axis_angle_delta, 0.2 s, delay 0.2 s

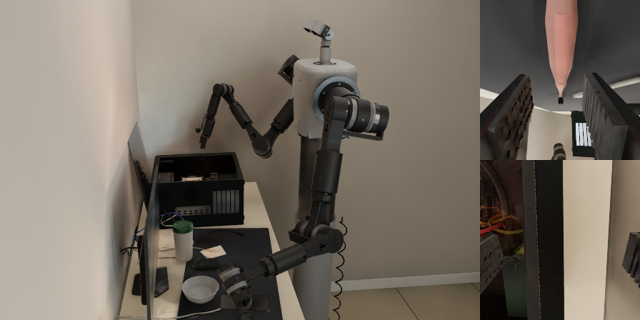R 479 -425 271, 30 1 -95, 2 -100 -1, 80. L 367 558 30, -14 -71 -69, 98 -19 -1, 31. Camera 513 1776 982, -9 -93 -34, -99 10 0

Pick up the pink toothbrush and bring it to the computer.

right position: 0.1 0.2 0.1
left position: 0.0 0.4 -0.3; rotation: 0.06 0.53 0.85 0.5; gripper: 3.1
